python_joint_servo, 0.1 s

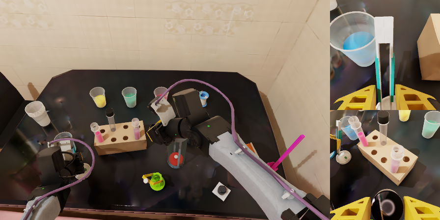R joints 32 85 74 -31 -22 -11, 318 26 238, 38 68 -62, 83 -55 -10, 30. L joints 17 54 17 1 1 0, 278 331 86, 78 22 -59, 28 -96 1, 16. Camera -61 -31 788, 64 4 -77, 7 -100 0
right.servo_j([0.564, 1.479, 1.294, -0.548, -0.385, -0.196])
right.gripper.move(0.030)
left.servo_j([0.289, 0.944, 0.298, 0.012, 0.011, -0.007])
left.gripper.move(0.016)

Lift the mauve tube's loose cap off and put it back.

right.servo_j([0.548, 1.345, 1.165, -0.435, -0.440, -0.256])
right.gripper.move(0.000)
left.servo_j([0.289, 0.940, 0.302, 0.009, 0.017, -0.006])
left.gripper.move(0.014)
